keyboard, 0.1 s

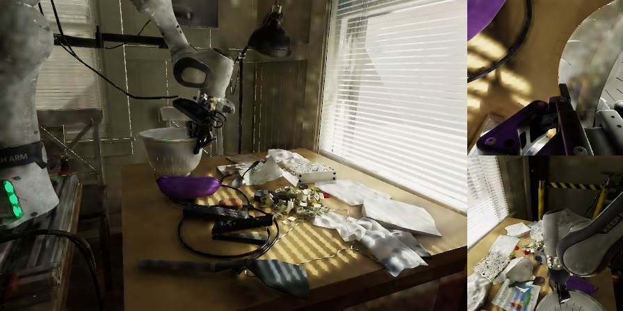R -133 270 1020, -29 94 20, -74 -35 58, 11. Camera 387, 0 27 96, 100 -1 0

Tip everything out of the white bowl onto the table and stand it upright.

> x11
